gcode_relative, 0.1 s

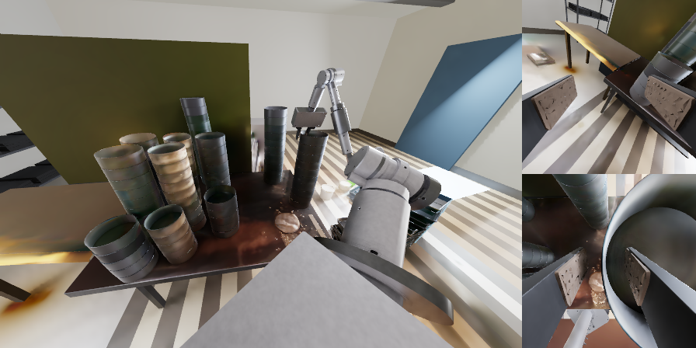R 523 -734 485, 32 -18 -93, -55 -83 -3, 39. L 437 431 262, 93 -2 -38, 10 -95 31, 78. Base. Head -40 32. Camera 62 -36 747, 64 -55 -54, -65 -76 1

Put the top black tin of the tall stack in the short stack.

T1 G91 G1 X0.0 Y-1.1 Z0.2 A-0.3 B0.1 C-0.1 S0.0
